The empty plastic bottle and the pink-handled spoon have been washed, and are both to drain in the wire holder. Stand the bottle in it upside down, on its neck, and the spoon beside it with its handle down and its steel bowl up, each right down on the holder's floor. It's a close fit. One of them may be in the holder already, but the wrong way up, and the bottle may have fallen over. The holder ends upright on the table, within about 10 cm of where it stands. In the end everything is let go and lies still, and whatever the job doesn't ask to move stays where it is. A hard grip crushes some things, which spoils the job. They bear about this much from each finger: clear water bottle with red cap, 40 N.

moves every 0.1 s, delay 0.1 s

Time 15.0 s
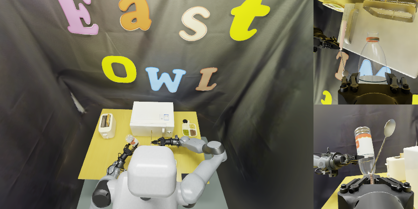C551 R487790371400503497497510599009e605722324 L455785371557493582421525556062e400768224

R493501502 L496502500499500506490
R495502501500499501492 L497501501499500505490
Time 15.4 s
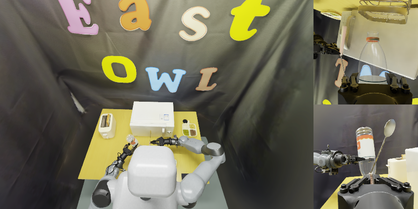C551 R485790371400502495495508600009e604726323 L454786372557499582420520556062e397766224

R495500500e502516491 L498505499498500507490
R496500501 L498505500498500508490
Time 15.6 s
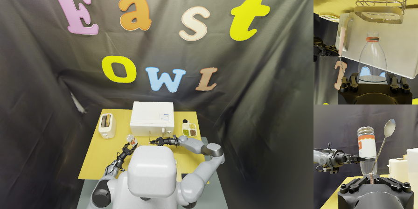C551 R484790371400501494494507600009e604728322 L454787372557503582419517556062e394765225

R498502501 L498502500499500505490
L498500501e488494504
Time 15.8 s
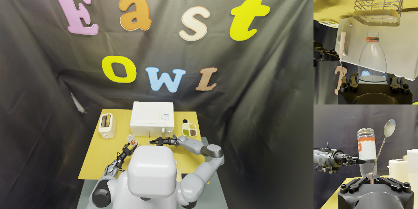C551 R483790371400501494494507600009e604730321 L454788371557506582418514556062e392763225

Re501506496 Le489495504
Re501506496
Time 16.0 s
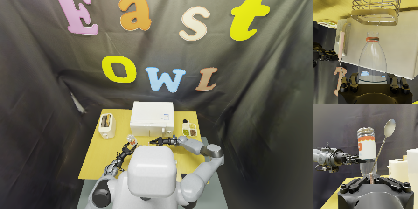C551 R483790371400501494494507600009e604731321 L453788372557507582418513555062e390763225

hold
hold
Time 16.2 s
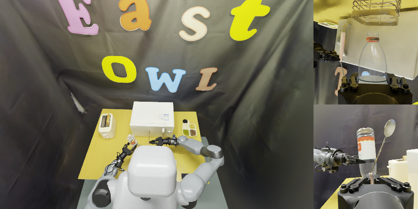C551 R483790371400501495495507600009e604732320 L453788372557507582418513556062e389762226

hold
hold
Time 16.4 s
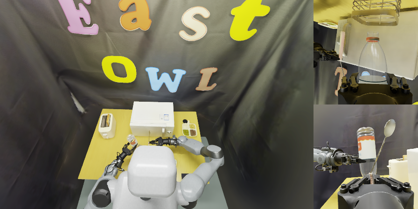C551 R483791371400501495495507600009e604732320 L453788372557507582418513556062e389762226

hold
hold
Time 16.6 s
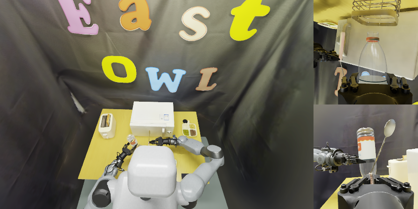C551 R483790371400501495495507600009e604732320 L453788372557507582418513556062e389762226

hold
hold
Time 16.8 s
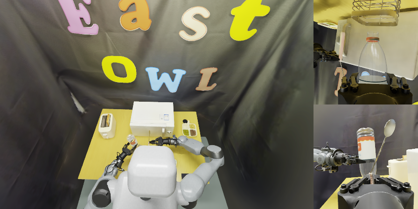C551 R483791371400501495495507600009e604732320 L453788372557507582418514556062e389762226

L500508501
L501516501499500499490
L501523500
